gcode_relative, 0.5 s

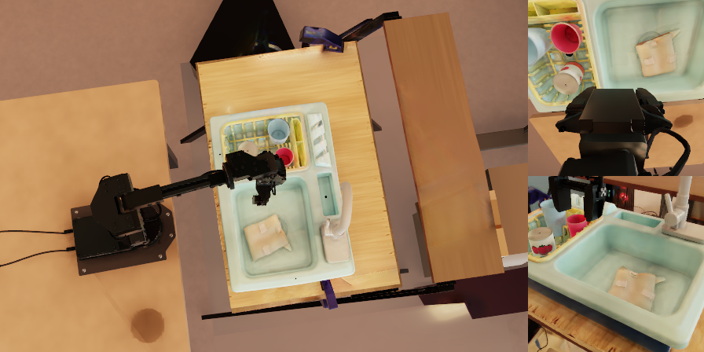R 274 17 164, -14 -2 -99, -13 -99 3, 51. Camera 249 -209 1381, 3 19 -98, 98 -19 -1

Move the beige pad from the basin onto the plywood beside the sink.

G91 G1 X-4.6 Y-83.4 Z-67.3 A1.2 B-5.4 C16.5 S51.4
